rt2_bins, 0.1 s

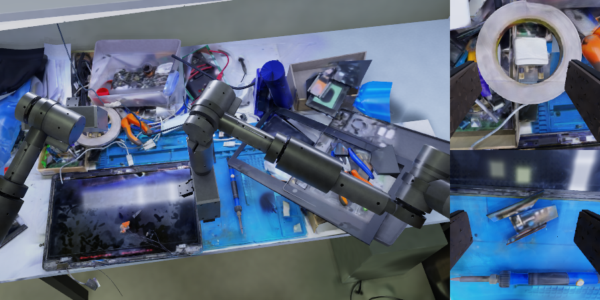R 420 51 35, 0 0 -100, 100 4 0, 76. L 627 311 83, 46 -5 -89, -10 -100 0, 65. Camera 39 61 912, 50 -7 -86, -14 -99 0

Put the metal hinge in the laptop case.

0 127 128 127 128 128 128 10 128 128 128 128 128 128 41
